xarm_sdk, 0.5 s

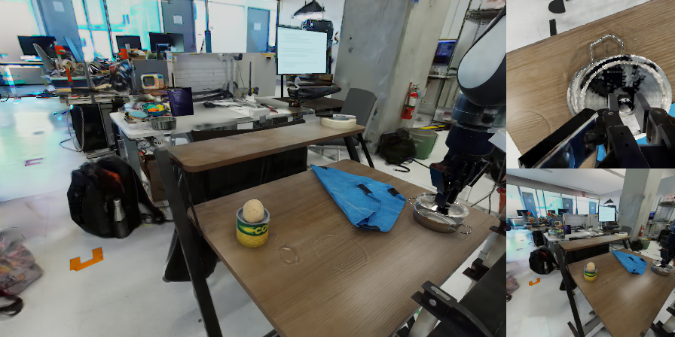R 470 -174 76, 1 0 -100, 23 97 0, 17. Camera 275 438 355, 77 -48 -42, -51 -86 3
arm.set_servo_cartesian([470.4, -174.3, 75.7, -179.9, 0.4, 166.9])
arm.set_gripper_position(168)

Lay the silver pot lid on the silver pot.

arm.set_servo_cartesian([480.4, -189.6, 59.0, -180.0, 0.5, 167.9])
arm.set_gripper_position(5)
